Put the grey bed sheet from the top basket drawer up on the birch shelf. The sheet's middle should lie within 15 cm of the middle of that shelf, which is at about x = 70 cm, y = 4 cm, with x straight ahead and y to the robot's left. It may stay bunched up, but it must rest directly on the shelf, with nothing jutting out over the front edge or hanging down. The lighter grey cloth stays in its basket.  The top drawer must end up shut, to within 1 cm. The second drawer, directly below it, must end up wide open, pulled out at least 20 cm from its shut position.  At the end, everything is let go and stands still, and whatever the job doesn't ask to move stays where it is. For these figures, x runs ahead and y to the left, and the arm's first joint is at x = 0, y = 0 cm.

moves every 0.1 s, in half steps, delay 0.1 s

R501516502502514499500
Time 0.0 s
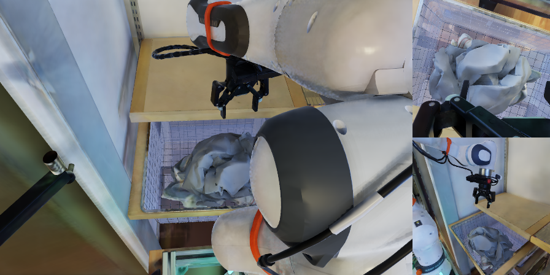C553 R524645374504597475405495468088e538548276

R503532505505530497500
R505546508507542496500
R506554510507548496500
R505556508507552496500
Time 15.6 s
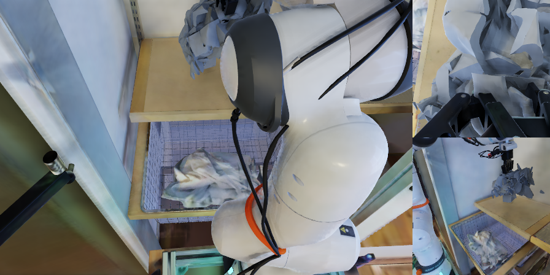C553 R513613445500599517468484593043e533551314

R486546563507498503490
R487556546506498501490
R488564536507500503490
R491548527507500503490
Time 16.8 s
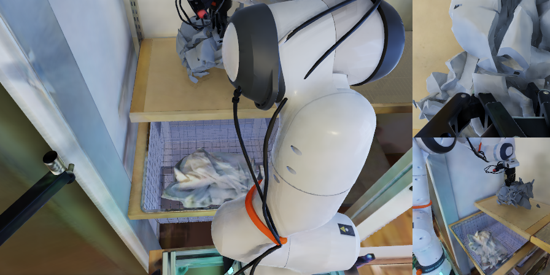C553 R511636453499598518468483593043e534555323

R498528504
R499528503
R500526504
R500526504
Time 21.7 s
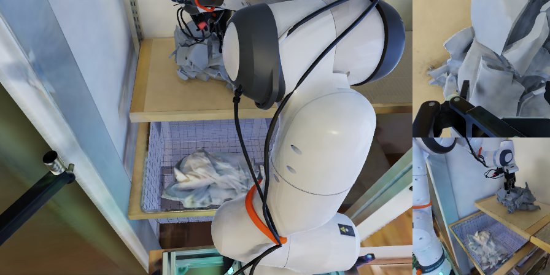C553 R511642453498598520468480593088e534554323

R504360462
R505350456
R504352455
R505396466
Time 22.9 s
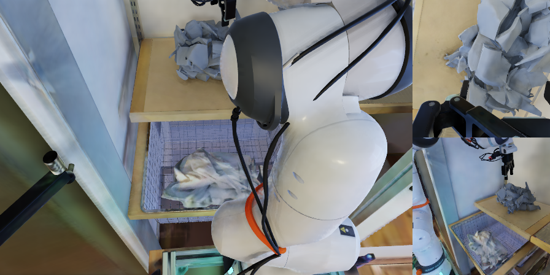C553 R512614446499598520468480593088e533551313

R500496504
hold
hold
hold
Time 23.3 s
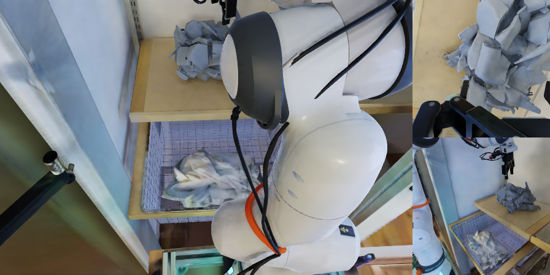C553 R512614446498598520468480593088e533551313

hold
hold
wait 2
R488502470494492499500
R479506440489482498500
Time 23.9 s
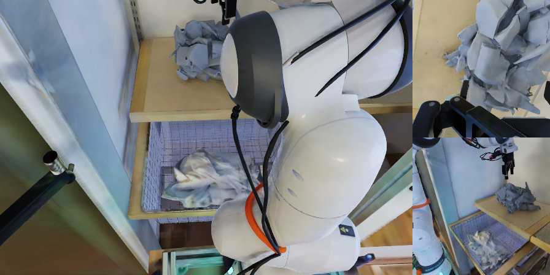C553 R512614446498598520467481593088e533551313

R473506420486476497500
R472502404486472497500
R475504393486470497500
R477506389488472496500
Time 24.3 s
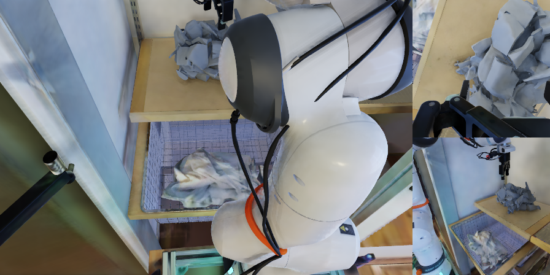C553 R506615436496599511454489588088e532550310

R479510385487472494500
R480514382487470494500
R481518389487472494500
R483524390487470494500
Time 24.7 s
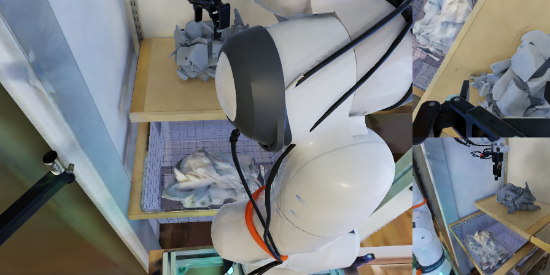C553 R501615422497600502441497580088e531549304

R484530389487470494500
R487532397487472494500
R489538396488474496500
R490544398489474498500
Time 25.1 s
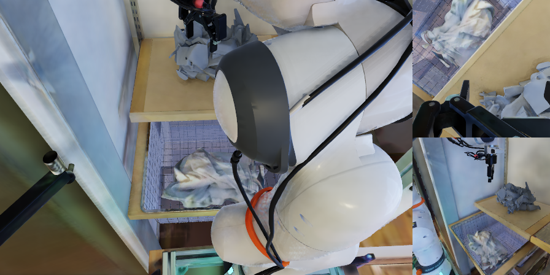C553 R498618411498600494430503571088e531548298

R491548397490476499500
R494556397493478500500
R497562398493480500500
R500566398494480502500
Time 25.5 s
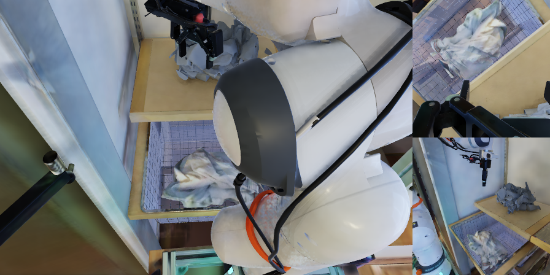C553 R494624399499599487421507561088e530548293

R505554421497486499500
R506558427498486501500
R507564432499486503500
R504576429499484503500
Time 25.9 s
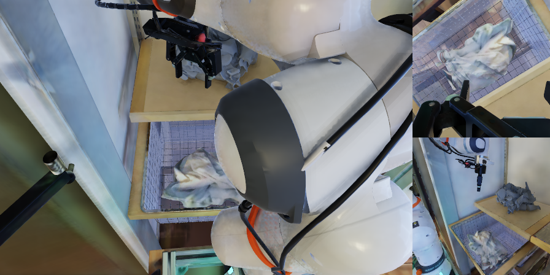C553 R493632386499598479415510551088e531548287

R507564444504488502500
R507568441504488502500
R508570438502488503500
R507578429500486504500
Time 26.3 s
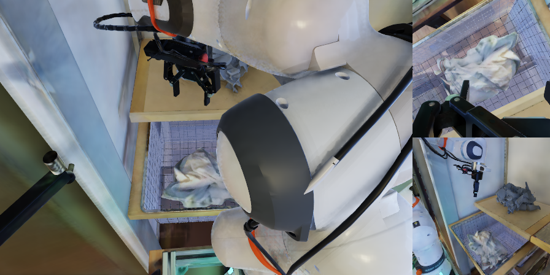C553 R492640378498597475410510544088e531548284

R510564444504490502500
R510568444503488501500
R509570440502488503500
R507578432500486504500
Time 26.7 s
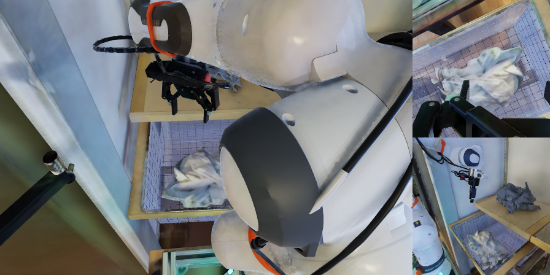C553 R491648371498596472408509537088e531548281

R511566446504490502500
R512568445503488501500
R512570440504488502500
R509578433502486503500
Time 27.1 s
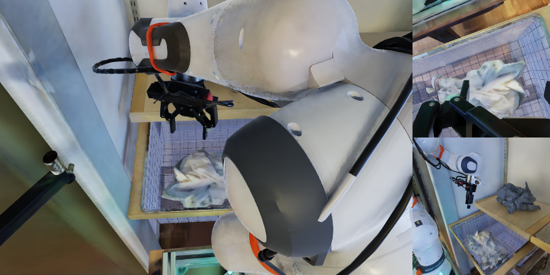C553 R490656363498594467405508529088e532548280

R511564446504490502500
R512566445503488501500
R511570443503486501500
R510578434501484502500
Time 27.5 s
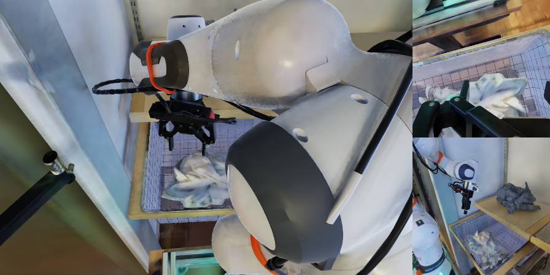C553 R489665355499593463402507521088e532548280

R511566446503488501500
R511570446503488501500
R510574444501488502500
R508584438499486503500
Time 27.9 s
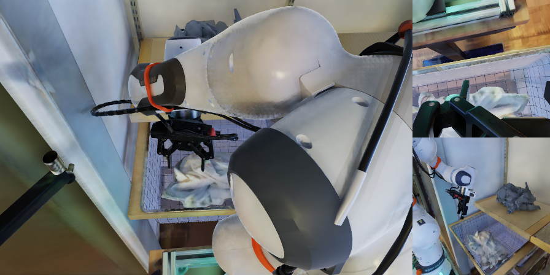C553 R488672346500592460401505513088e532548280

R511572450501488502500
R512576448501488502500
R511578446501486502500
R510586437499484503500
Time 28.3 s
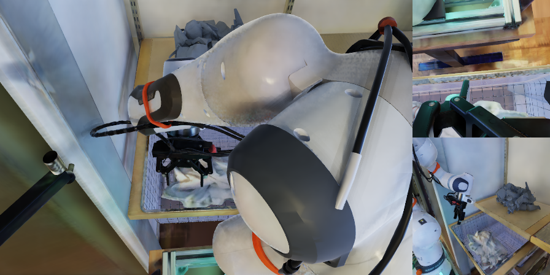C553 R487681338500590457400503505088e532548282

R511572450500488500500
R513576454500490500500
R513582456500490500500
R513588454500490500500
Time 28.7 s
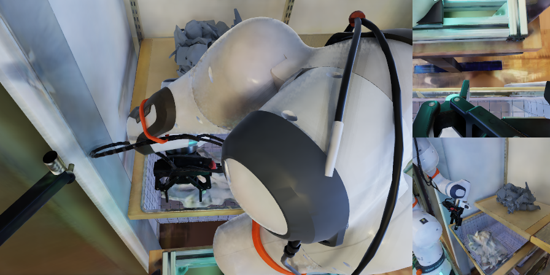C553 R486690330502589454400501497088e530548287

R515596457502492499500
R517594463
R518586472
R516564480
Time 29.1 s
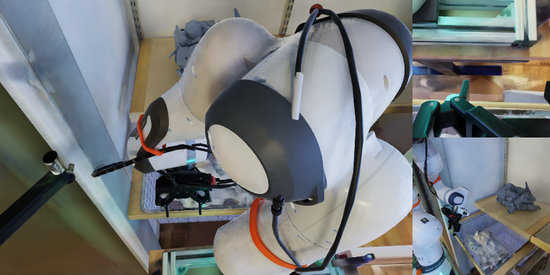C553 R486702324503588452400500493088e526548297

R516554485506502498500
R516546488506502498500
R517542489508502497500
R517540489508500497500
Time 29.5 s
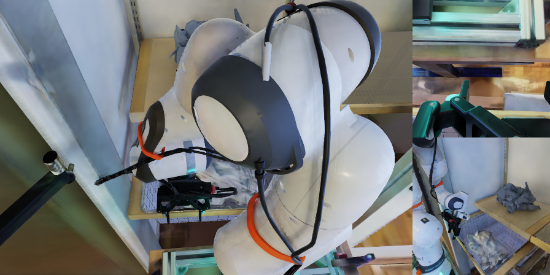C553 R486708323503588452400500493088e523550305

R517536489508500497500
R517534489508500497500
R518530491508500497500
R518530491506500498500
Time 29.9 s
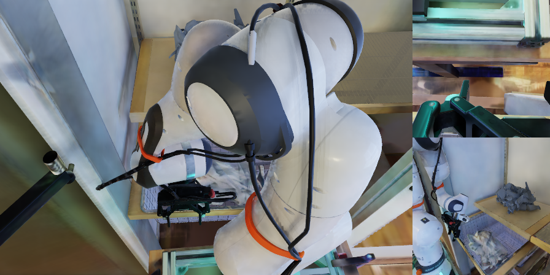C553 R486712322503588452400500493088e521551309

R518526491506500498500
R517520494506500498500
R516514495508502497500
R515510498508502497500
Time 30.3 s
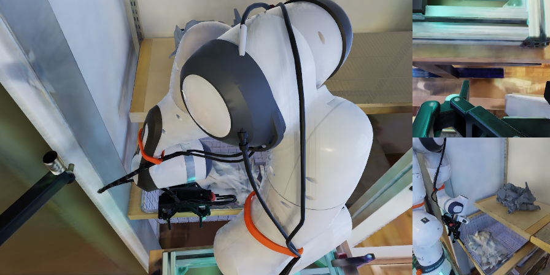C553 R486714321504587452400500493088e520552312

R515506498509502499500
R515506498509502499500
R516504495506500498500
R514502496
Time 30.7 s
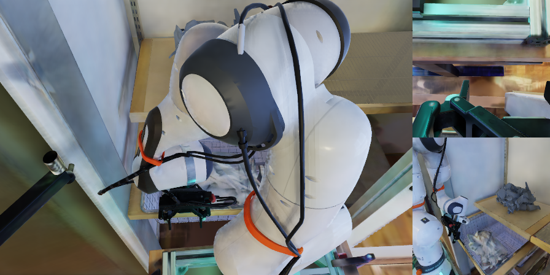C553 R487716321503588453400500493088e520552312

R510498501
R507496503
R505494504
R502494503
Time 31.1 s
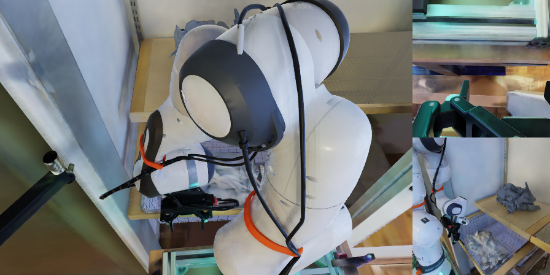C553 R488716321504589454400501493088e520552312

R502496503
R501496502
hold
hold
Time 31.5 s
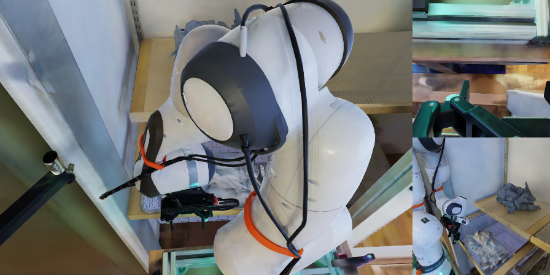C553 R488715321504589455400500493088e520552311

hold
hold
R499500529510500501500
R495500560520502502500
R494500584528502503500
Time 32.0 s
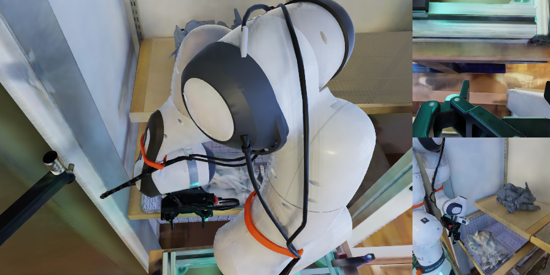C553 R488715324503591458400500493088e520552310

R493502597534500505500
R493502604535500506500
R492502614538500507500
R492500621540500508500
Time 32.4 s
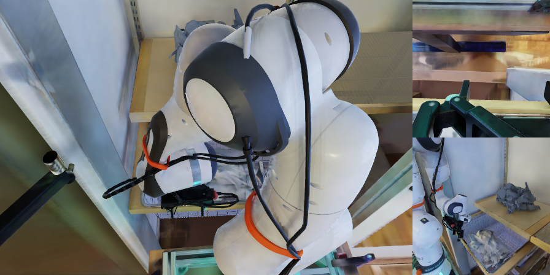C553 R487716335501596472400500494088e521551310

R490500622540500508500
R490500618539500509500
R488504616538500507500
R487506617536500508500
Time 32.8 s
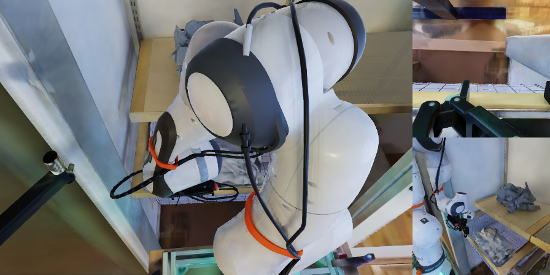C553 R487714349499599488400498494088e522552311

R486510613536500508500
R481512612534500509500
R478514615536498508500
R477514617535498506500
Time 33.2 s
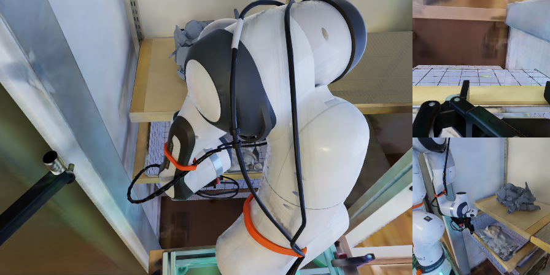C553 R487714364495600508400496495088e520553315

R476514622536498505500
R475514629538496504500
R479514632540496503500
R482514637542496502500
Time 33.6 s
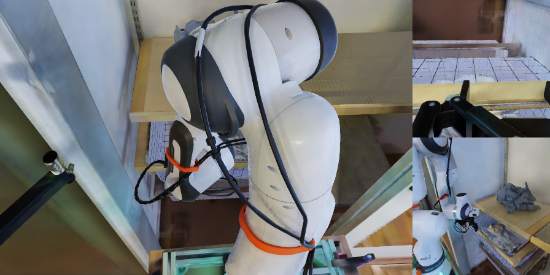C553 R484713377491597523400491495088e513557319

R485514633540496500500
R488514623537494498500
R491514612533494496500
R494514599525492494500
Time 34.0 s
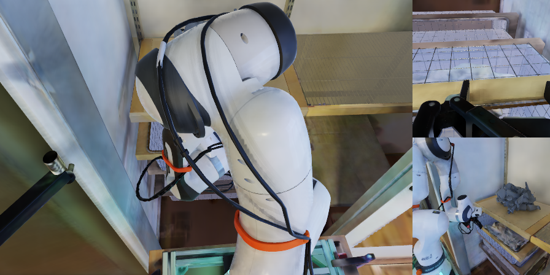C553 R483714389488592537401489496088e504562323

R495512586519492493500
R497510578515492493500
R498506565512492493500
R500506559510492494500
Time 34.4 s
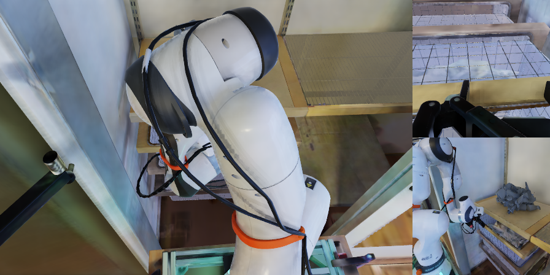C553 R482714395488591541401489495088e501565326

R500506557508492495500
R501506558508492495500
R501506558507492493500
R501506558506492494500
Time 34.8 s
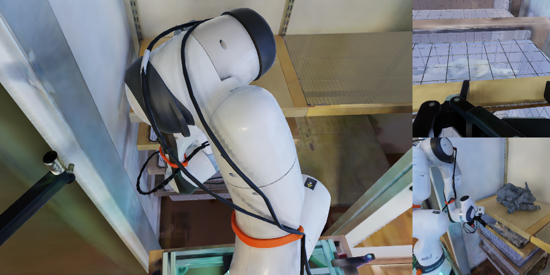C553 R482714398488590542401489495088e500566327

R501508549506492494500
R502508544506492494500
R502510537506492494500
R501510532505492492500
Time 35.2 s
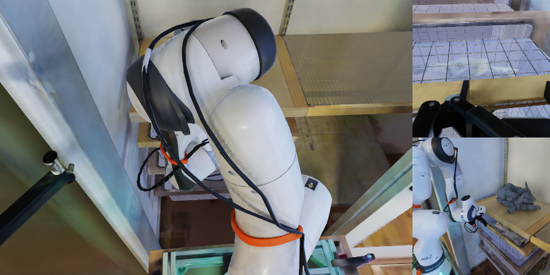C553 R482714401488590543401489495088e500566328

R501510532505492492500
R501510532505492492500
R502510529504494495500
R503508524502496496500
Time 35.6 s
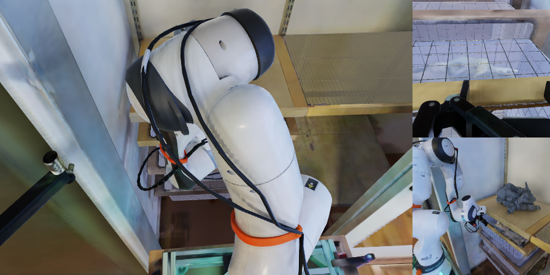C553 R481714402489589543401490493088e500567328

R504506514
R503502512
R503500512
R501498513
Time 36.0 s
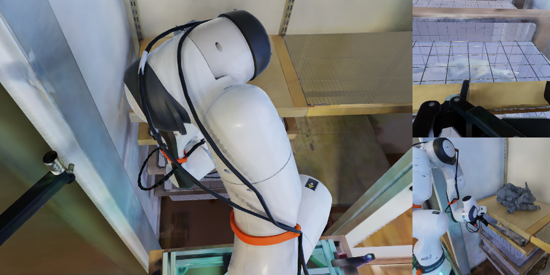C553 R481716403489590543401492492088e499568329

R501498513
R501498513
R504508491494514502500
R504520469487526501500
R505530447479540504500
R500538425473548505500
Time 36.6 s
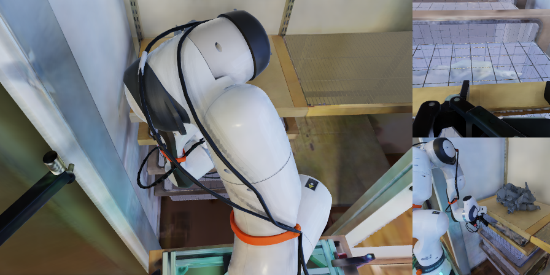C553 R483717403492591541400492497088e499568329

R496546412469550508500
R495548411469552508500
R497548424476554511500
R498548437481556512500
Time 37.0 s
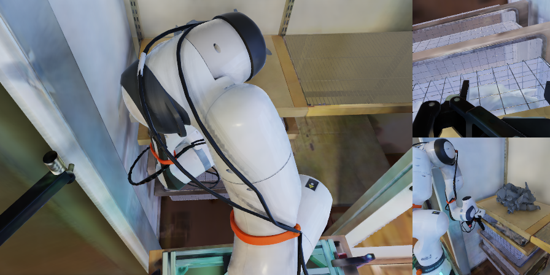C553 R482724394497595530403490523088e498569329

R501552450487558513500
R501556457489560512500
R499560465490560514500
R496562472492560514500
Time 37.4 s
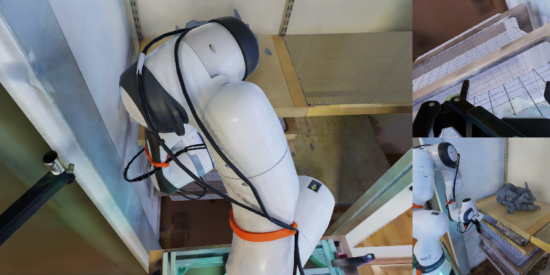C553 R482729391499596526412486545088e496572332

R496562474494560516500
R496562479495560515500
R496562479497558514500
R495562482497558514500
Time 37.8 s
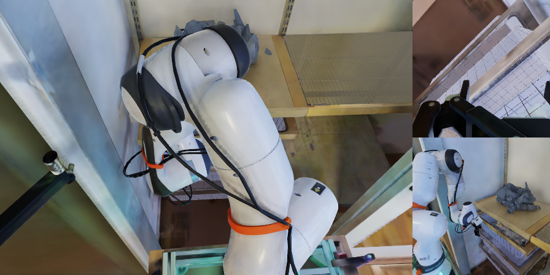C553 R481739390499597523431483570088e494579338

R495562484497560514500
R496562486497560514500
R494566494502558515500
R494572502506556517500
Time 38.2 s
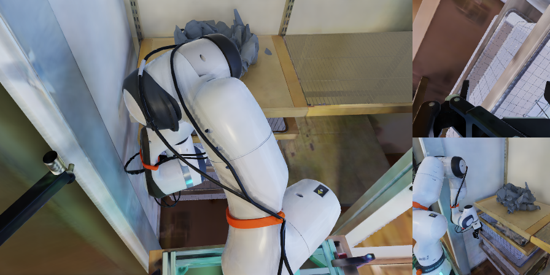C553 R480746391499598522450480584088e492586343

R493580511513556518500
R493588519516556518500
R493588526518552517500
R492580524517546515500
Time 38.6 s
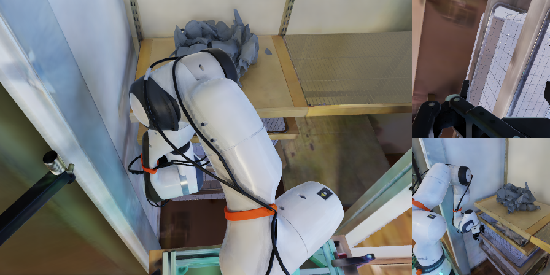C553 R479758396497595530477470593088e491599351

R493564519515536512500e474586514
R494548516511526507500e473566503
R494534513509516504500
R495520510508510502500
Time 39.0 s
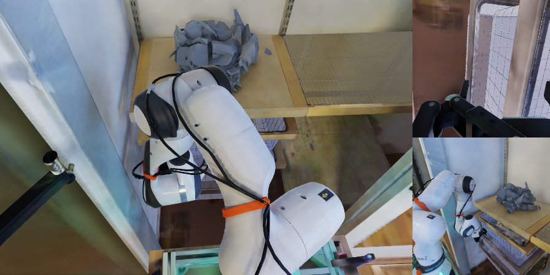C553 R478766400497594535490465593088e490610354

R497516507506506501500
R497514507506506501500
R498512508506504501500e473518484
R498512508506504501500e472520482
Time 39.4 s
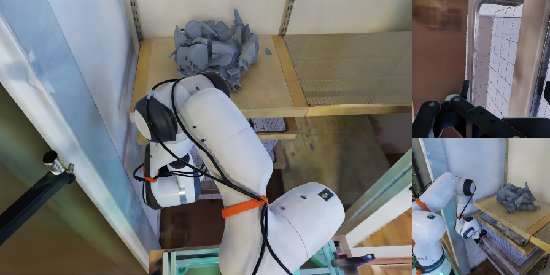C553 R478770401496593535492465593088e489615355

R500514507504504500500
R499514506504504500500
R497510507504504500500
R496504505
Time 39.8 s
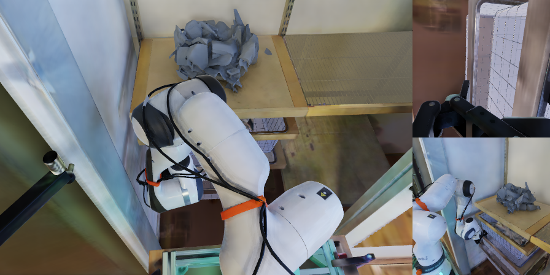C553 R478773401497593536493464593088e488617354

R498500504
R498498504
R498496504
R498496504
R498496504
R498496504
R498496504
R500496474493504500500
R501498442482504497500
R504496412472504497500
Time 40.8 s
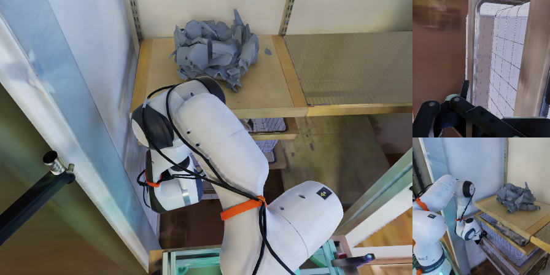C553 R478773401497593536493464593088e487618354

R506494383465502496500
R507494373465502496500
R508492353462502496500
R510490337460502497500
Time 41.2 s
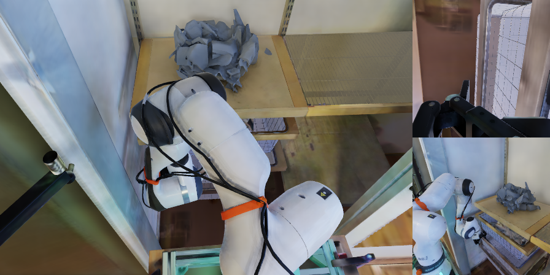C553 R478773395498596527492473596089e488614354

R509492357466502498500
R511488353466502498500
R512486350465504496500
R514482342462504496500
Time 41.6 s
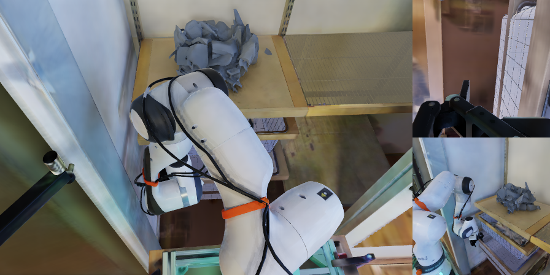C553 R478774383498599516492484598089e489610353

R515478334460504497500
R518476330459502495500
R517476359469502496500
R518476361469502496500
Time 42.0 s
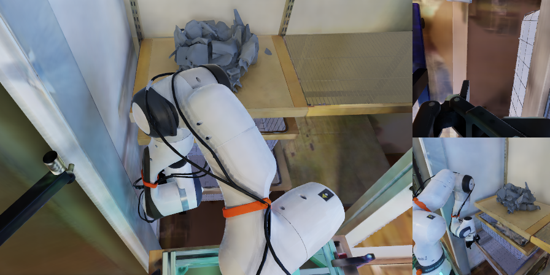C553 R478774369499600503492497600088e490607353

R518474363469502496500
R518476375471504495500
R517474378471504495500
R517474385473502496500
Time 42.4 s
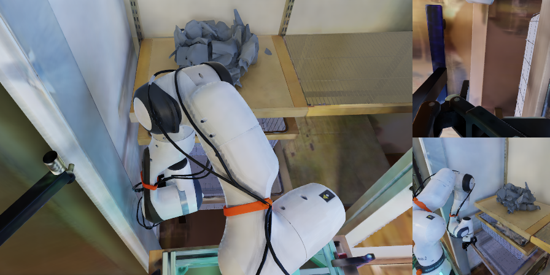C553 R479773360499600495492505600088e491605353

R519474391475502494500
R519474396478502495500
R519474403480502494500
R519474410481502496500
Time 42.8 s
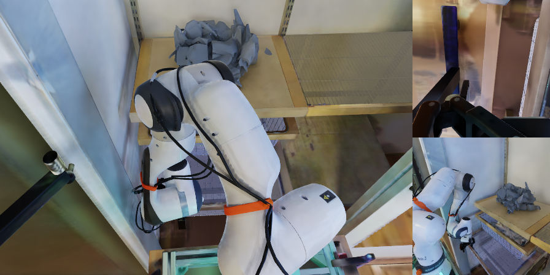C553 R479773353500599488492511599088e492604354

R518474413482502495500
R519474417482502495500
R519474417482502495500
R518474420482502495500
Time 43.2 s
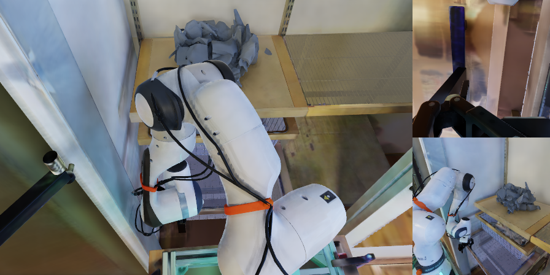C553 R479773350500599486492514599088e492604354

R517476425485504495500
R518476432487504494500
R517476437488502496500
R518476439488502496500
